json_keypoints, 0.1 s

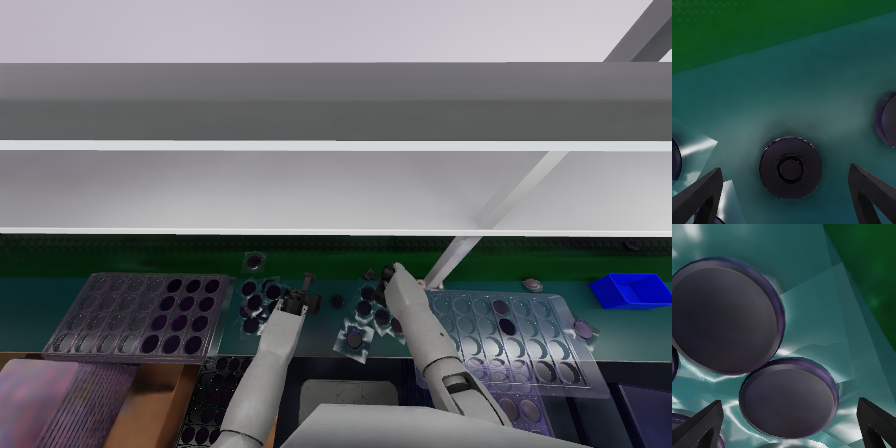R 483 -129 24, 0 0 -100, 82 -57 0, 84. L 446 183 67, 41 -11 -91, -26 -97 0, 79. Base. Camera 164 59 1012, 56 2 -83, 2 -100 -1
{"right": {"points": [483.4, -129.2, 144.0, 440.7, -99.3, 24.1, 525.9, -159.1, 24.0]}, "left": {"points": [397.0, 195.6, 175.6, 433.2, 135.1, 66.6, 458.8, 230.9, 67.0]}, "base": [0.0, 0.0, 0.000]}

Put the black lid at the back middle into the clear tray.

{"right": {"points": [483.5, -126.7, 139.0, 454.4, -106.0, 19.2, 512.1, -146.3, 18.9]}, "left": {"points": [391.7, 194.7, 152.4, 427.7, 134.3, 43.3, 453.3, 230.0, 43.7]}}
